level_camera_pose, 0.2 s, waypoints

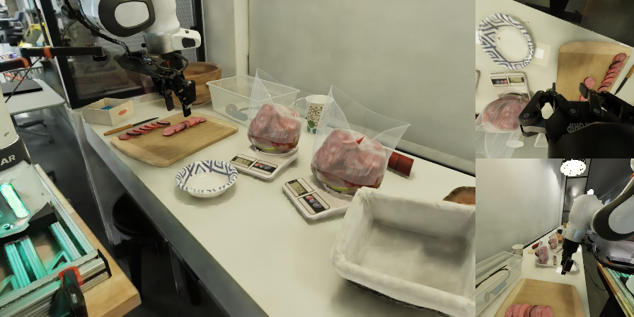R -171 273 806, 4 99 16, -79 -6 61, 63. Camera 416, -2 47 88, 100 3 0
R457568452504599516421494561063

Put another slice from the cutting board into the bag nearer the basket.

R447575468510598515423498564063
